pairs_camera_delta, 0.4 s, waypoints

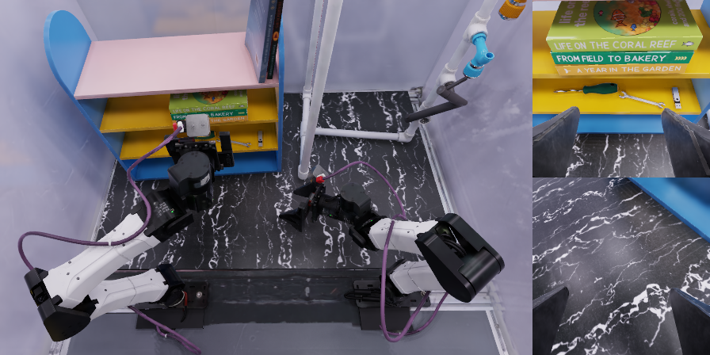R 69 72 934, -89 -26 37, 45 -64 62, 97. L -143 -87 764, -7 -82 57, 100 -7 2, 80. Camera 963, -3 -51 -86

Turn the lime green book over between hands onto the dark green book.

done
